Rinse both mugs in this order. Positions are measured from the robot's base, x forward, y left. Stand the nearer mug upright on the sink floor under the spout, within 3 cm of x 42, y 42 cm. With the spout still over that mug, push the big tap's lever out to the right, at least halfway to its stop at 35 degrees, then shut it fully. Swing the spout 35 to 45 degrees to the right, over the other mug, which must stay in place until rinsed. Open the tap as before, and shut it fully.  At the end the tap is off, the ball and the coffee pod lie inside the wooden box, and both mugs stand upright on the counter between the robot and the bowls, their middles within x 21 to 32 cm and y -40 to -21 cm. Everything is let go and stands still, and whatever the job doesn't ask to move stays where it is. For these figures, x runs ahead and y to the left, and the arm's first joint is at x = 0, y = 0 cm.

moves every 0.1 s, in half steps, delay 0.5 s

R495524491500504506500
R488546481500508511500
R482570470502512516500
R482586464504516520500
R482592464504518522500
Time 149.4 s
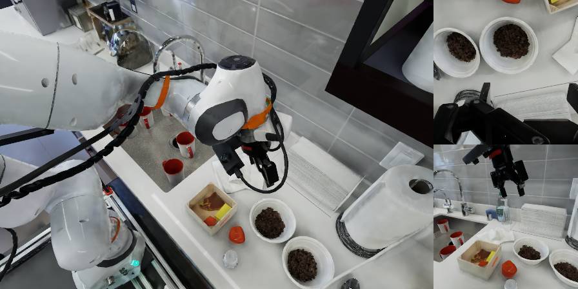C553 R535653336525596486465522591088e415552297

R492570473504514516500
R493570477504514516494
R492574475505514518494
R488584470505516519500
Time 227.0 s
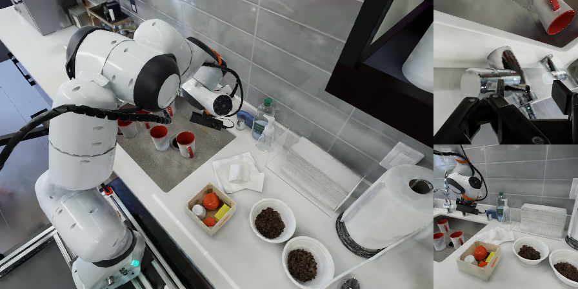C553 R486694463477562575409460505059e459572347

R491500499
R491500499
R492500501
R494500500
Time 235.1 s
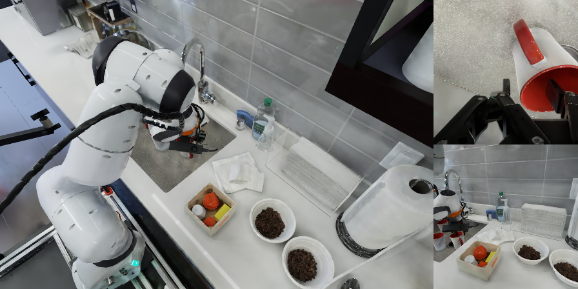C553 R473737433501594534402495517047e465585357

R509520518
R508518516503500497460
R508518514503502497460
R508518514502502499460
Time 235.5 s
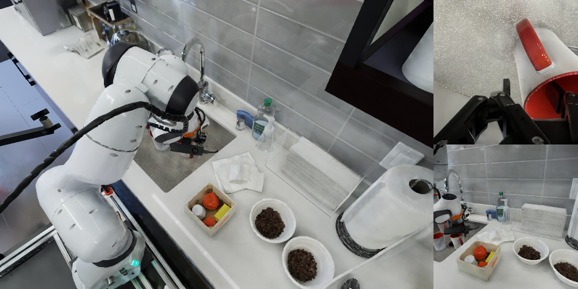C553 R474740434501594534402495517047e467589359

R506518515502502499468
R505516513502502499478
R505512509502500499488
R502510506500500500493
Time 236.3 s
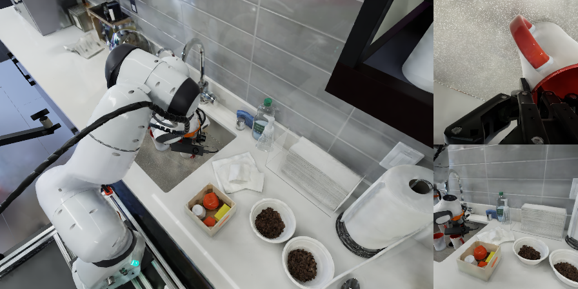C553 R474741436502594535402495518008e468591360

R501510502
R500510500
R505478490
R507446478
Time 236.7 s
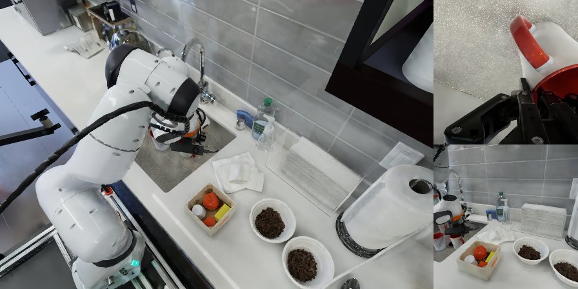C553 R474741436502594535402495518008e468591361

R515408460
R520372441
R521346417
R512368425
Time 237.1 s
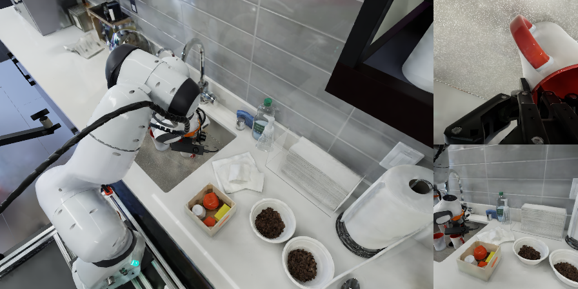C553 R475741437502594535402495518008e467591360

R508370409
R506378395
R509374381
R506400399
R513398390
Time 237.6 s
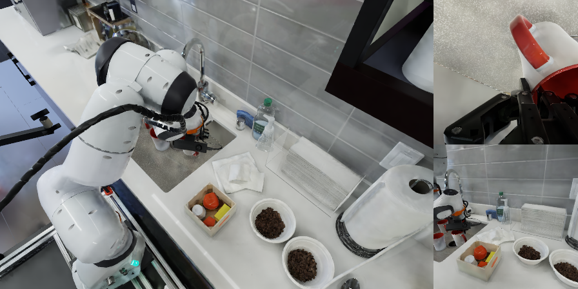C553 R480731433504593536402497518008e466583354

R513398384495494498492
R517390373495494498493
R526386361495496498492
R517416384492496495493
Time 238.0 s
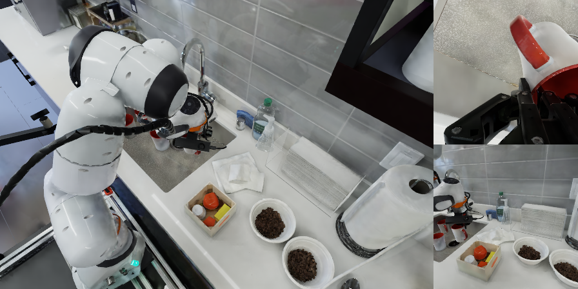C553 R484715423502593537402494520008e462569339

R516418382491498493492
R511416380491498493492
R505434402493498494492
R505452423493500492492e337500501
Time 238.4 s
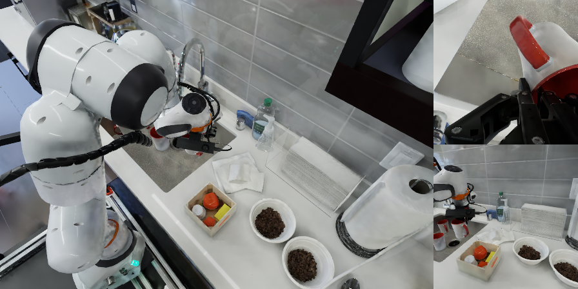C553 R488702412499592539402492519008e452560326

R497472448495500493492e386506506
R491490461
R491498467
R493502471
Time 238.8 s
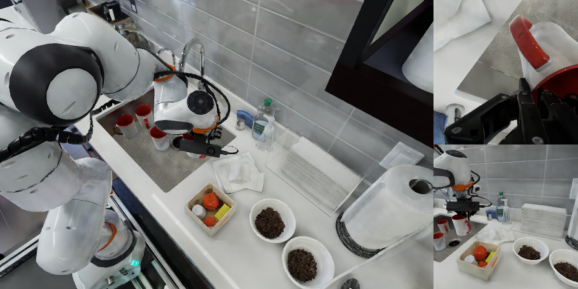C553 R491691400499593537402492517008e433554321

R497500475
R501496485
R502494493
R502494499
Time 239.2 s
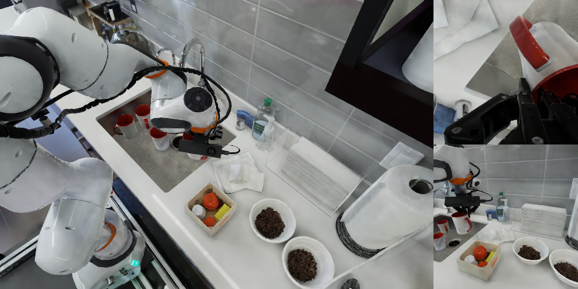C553 R491688397501593536402494517008e421553321

R501496502
hold
hold
hold
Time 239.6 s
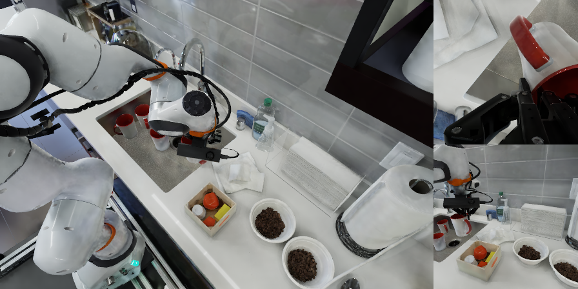C553 R491688393501593536402495518008e417554321

hold
hold
hold
hold
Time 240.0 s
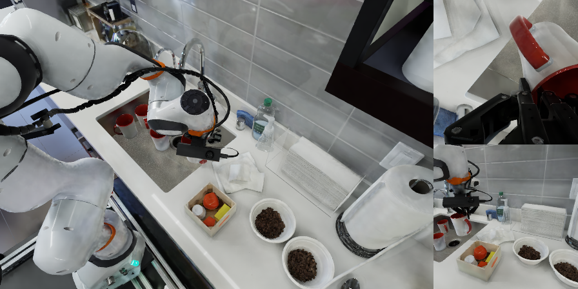C553 R491687393502594535402496517008e415554321

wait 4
R503498503
R503498503
R503498503
R530486495
R556476485
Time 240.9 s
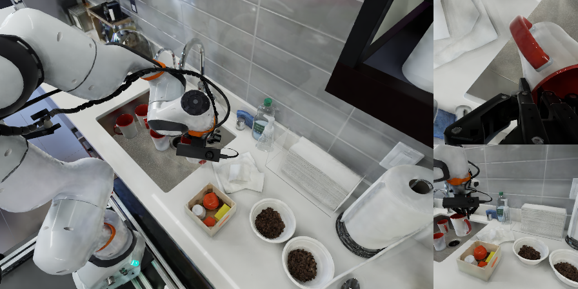C553 R490688393502594535402495517008e416554321

R567472480
R576470468
R575470462
R578470457497494503492
R558476467497494503492
R556480461499494503492
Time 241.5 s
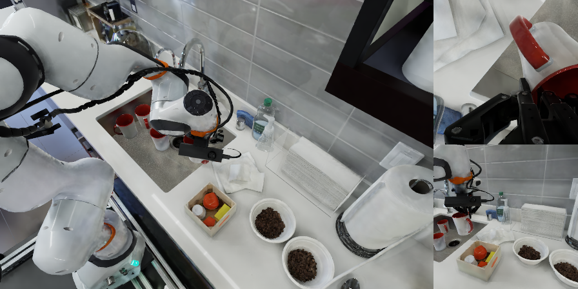C553 R496685392503593536402496519008e417554321

R553482454499494503492
R557482442496494501492
R545484450496494501492
R540488444497494503492
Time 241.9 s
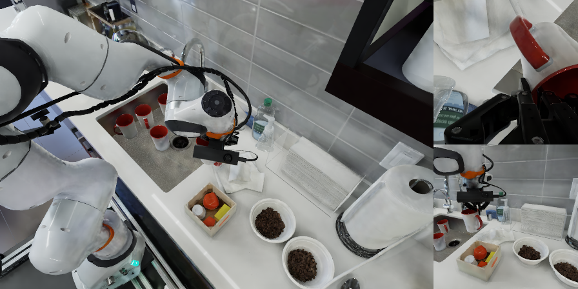C553 R507681386504593536402496520008e420553321

R536490437497494503492
R538490425497494503492
R529492437499494503492
R523496433499494503492
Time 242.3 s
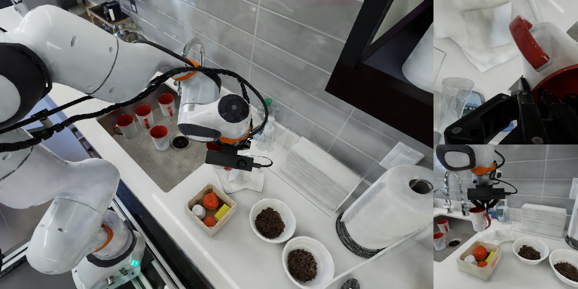C553 R517678378504593536402496520008e423553320

R519498428497492503492
R519500417496492501492e514496480
R514500430496492501492e512496480
R513502428497494503492
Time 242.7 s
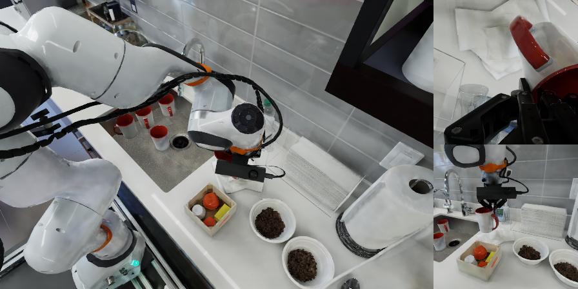C553 R522677369504593536402496521008e425553319

R510504427497494503492
R512504420497492503492
R508502432497492503492
R511502429497494503492
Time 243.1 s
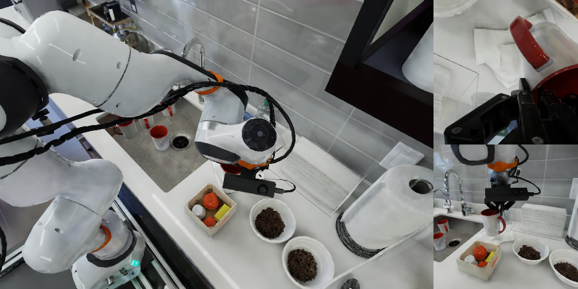C553 R528676356504593536402497521008e427552317

R512500427497494503492
R518498418497494503492
R513498433500492504492
R516498430500492504492
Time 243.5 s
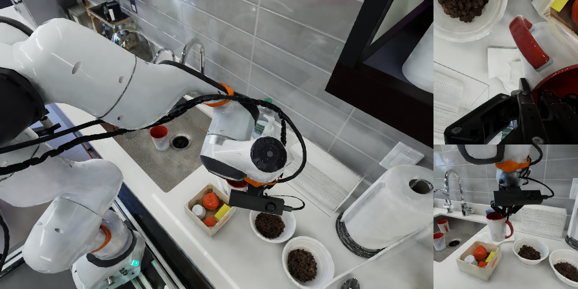C553 R530677346504593536402497520008e429552314

R517500427500492504492
R519500417498494505492
R514500432500494504492
R516500431500494504492
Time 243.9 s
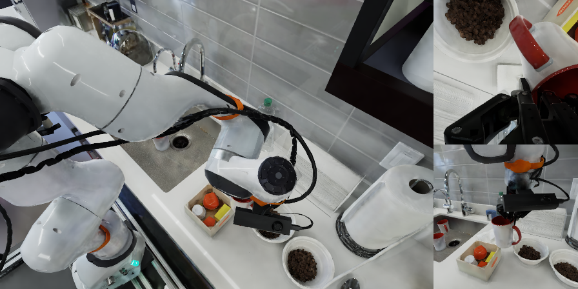C553 R533678335505593536402497521008e432552312

R517500429500492504492
R520498419497492503492
R517498433500492504492
R516502431500492504492
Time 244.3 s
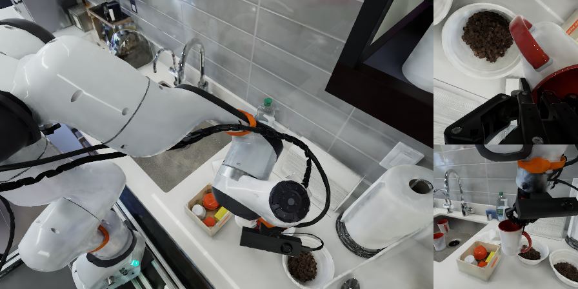C553 R536678323504593536402497521008e435552309

R517506429500492504492
R521510421500492504492
R517508438500492504492
R515528445500494504492
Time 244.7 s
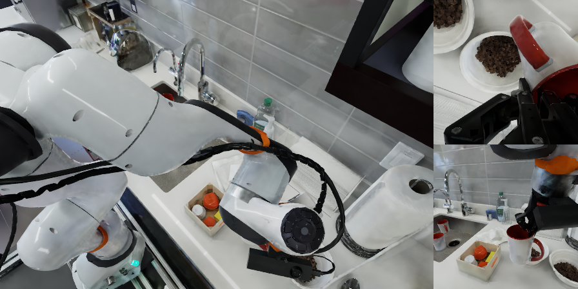C553 R539678311505593536402497521008e439552306

R513546456500492504492
R511556461500492504492
R510546470497492503492
R512546480496494501492
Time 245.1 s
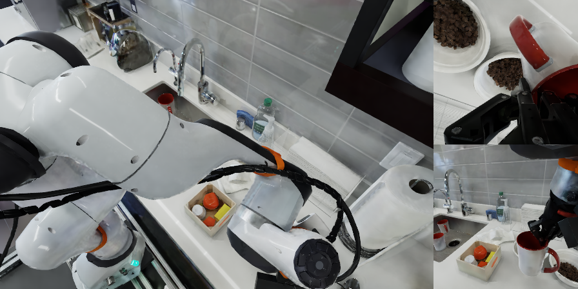C553 R543680299505593536402497521008e444553301

R509540490496494501492
R507536497496494500492
R506532498496494500492
R506526498496494500492
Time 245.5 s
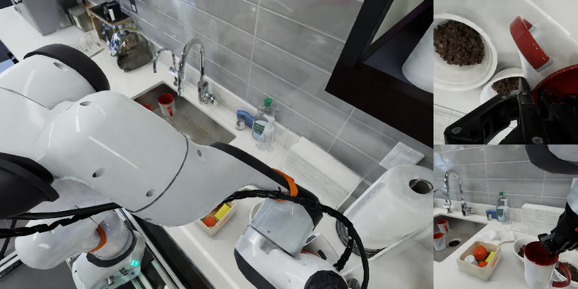C553 R544686292503593537402495520008e450555296

R504522500496494500492
R504520500496494500492
R504518500496494500492
R504518500496494500492
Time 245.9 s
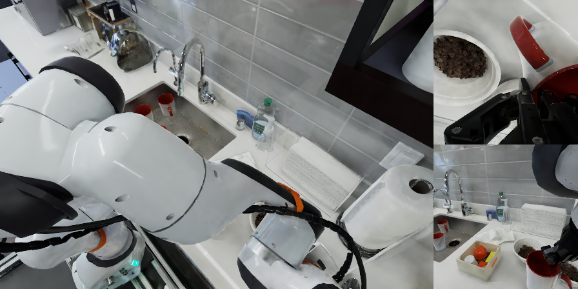C553 R544692290503593537402495520008e455557293

R505514502496494500492
R505508502496494500538
R505502502496494500538
R503502503496494500536
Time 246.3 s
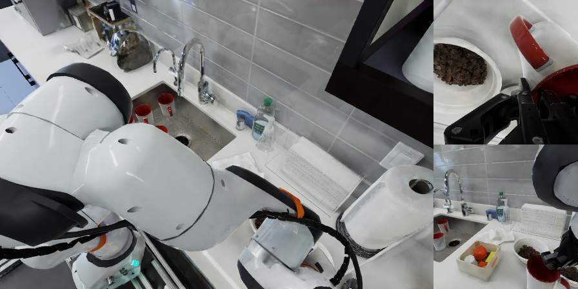C553 R544696289502593537402494520008e457558291

R500504504496494500526
R498506505496494500517
R498506507498496501507
R500504504
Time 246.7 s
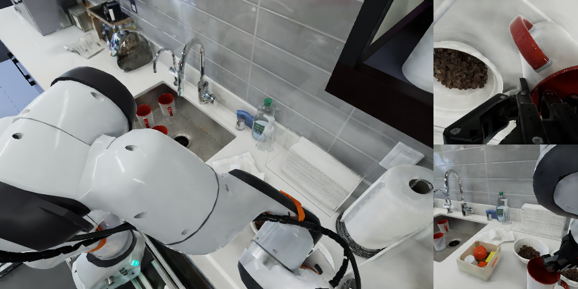C553 R545697289503593537402495520020e458559290

R499504503
hold
hold
hold
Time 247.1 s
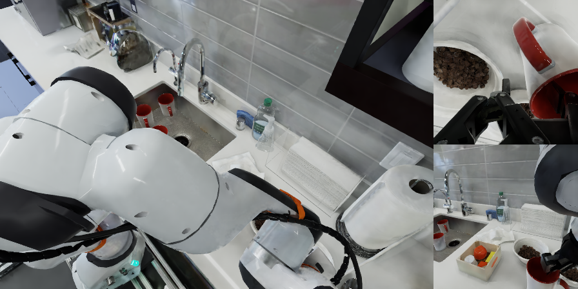C553 R545697289502593536402495518047e459559290

hold
hold
hold
hold
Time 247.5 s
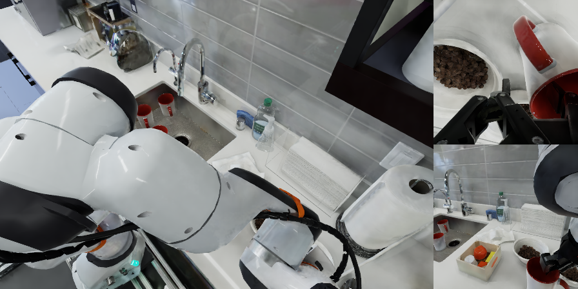C553 R545698289502593536402495517047e458559291

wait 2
R500462500
R500424500
R483392522498502501500
R464370546498504501500
R442396567496504501500
R425432583494506502500
R414466593494506502500
R425486576499506503500
R431492572498508501500
R435492570497510499500
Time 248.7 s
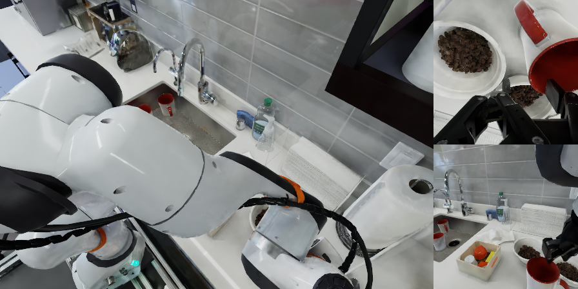C553 R546686292503594535402496519047e452556295

R436494578497512497500
R445492564497510497500
R442492566496510495500
R441490568496510495500
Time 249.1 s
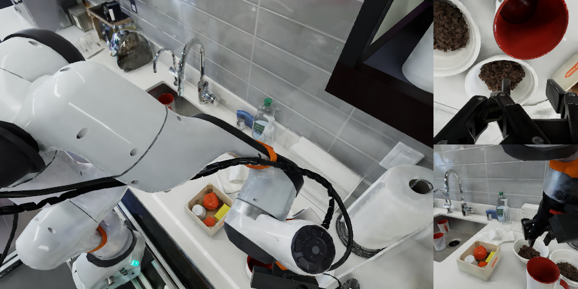C553 R537681305501595531402495520047e440552305

R435492577496512495500
R445492562496510495500
R445492562496510495500e416508526
R443492563496510495500e412510523
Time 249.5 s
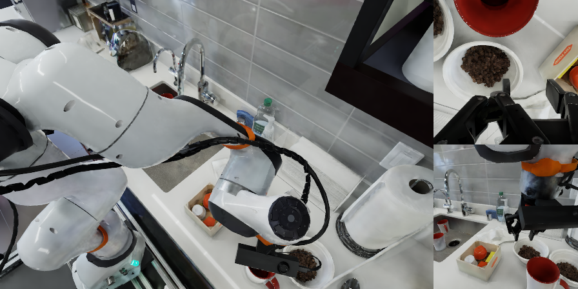C553 R531681314501595530403494523047e434552310

R438494573496512495500
R448494559499510496500
R446496560498510494500
R444496560498510494500
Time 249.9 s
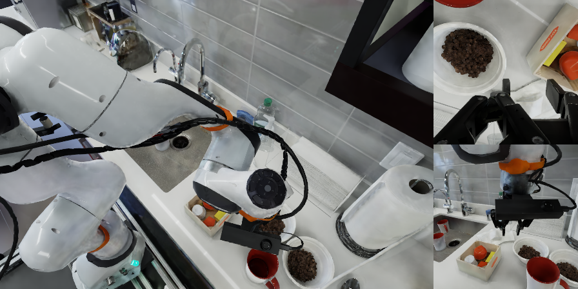C553 R524680324502596528404495526047e425552315

R439498569496510495500
R448496554497510497500
R446496555496510495500
R445496558498510494500
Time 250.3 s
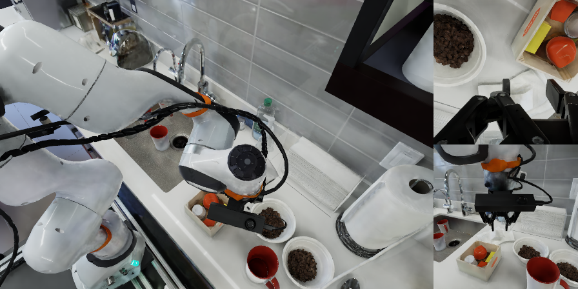C553 R517680335503597525404496529047e416553317

R437498565499512496500
R447500553499510496500
R445500551499510496500
R444500554499510496500
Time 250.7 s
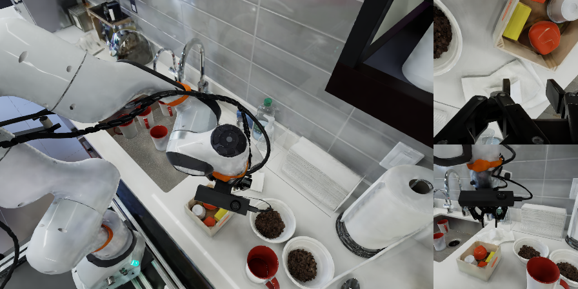C553 R510680345504597523405496531047e408555319

R437502563497510497500
R447502551499510496500
R444502550499510496500
R442502550499510496500
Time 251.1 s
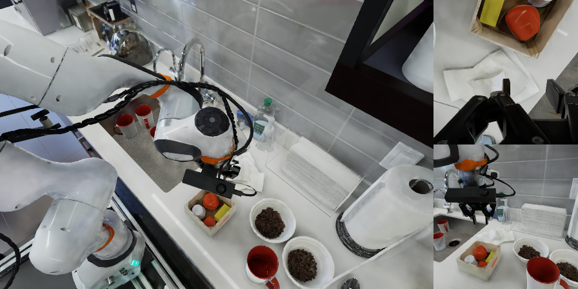C553 R503680355505598520406497535047e400557320

R436504557499510498500
R445502547499508498500
R444502550499510498500
R442500555499510498500
